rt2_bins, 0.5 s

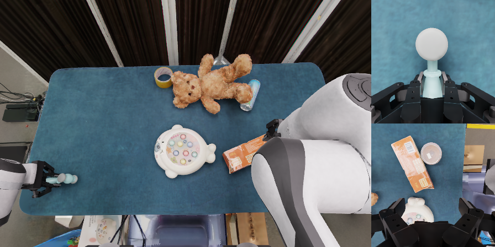R 326 -257 316, -2 0 -100, -100 0 2, 85. L 291 496 23, 2 -25 -97, -99 -10 0, 25. Camera 207 -33 854, 37 1 -93, 0 -100 -1

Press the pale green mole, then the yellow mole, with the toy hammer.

0 128 128 128 128 128 128 0 128 128 129 128 129 128 98
